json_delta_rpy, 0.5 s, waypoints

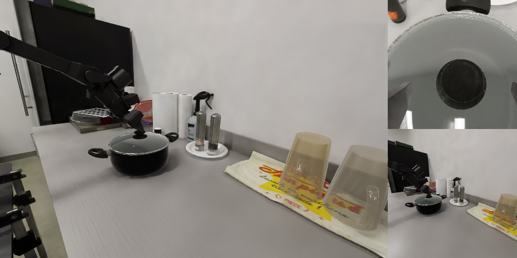R 568 22 177, 62 3 -79, 4 -100 -1, 86. Camera 265 -600 386, 69 66 -30, 71 -71 5

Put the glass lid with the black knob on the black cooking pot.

{"arm": {"position": {"x": -30.1, "y": -0.3, "z": 47.2}, "rotation": {"roll": 0.0, "pitch": 0.1, "yaw": 0.0}}}
